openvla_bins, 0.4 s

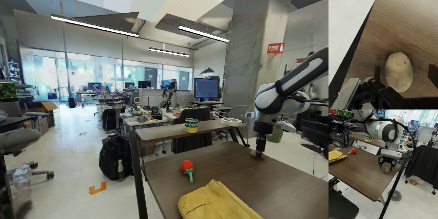R 475 223 617, -4 99 15, -62 9 -78, 72. Camera 340, 3 -98 -18

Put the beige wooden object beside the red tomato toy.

127 131 128 128 129 128 207
